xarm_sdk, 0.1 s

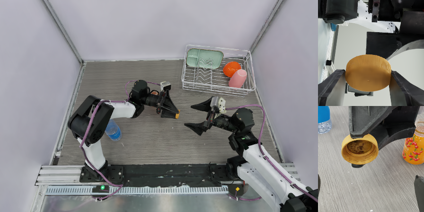R 203 -108 216, 37 93 1, 93 -37 0, 86. L 226 -47 202, -26 -96 -2, 6 -4 100, 39. Camera -115 16 852, 50 2 -87, -1 -100 -2
right.set_servo_cartesian([203.4, -107.5, 216.3, 12.7, -89.3, -124.7])
right.set_gripper_position(845)
left.set_servo_cartesian([226.4, -47.0, 201.6, 91.3, 3.8, -15.2])
left.set_gripper_position(380)

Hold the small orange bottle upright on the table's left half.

right.set_servo_cartesian([215.7, -95.5, 196.0, -108.5, -89.0, -6.3])
left.set_servo_cartesian([235.2, -25.2, 206.9, 93.3, 6.7, -12.6])
left.set_gripper_position(277)
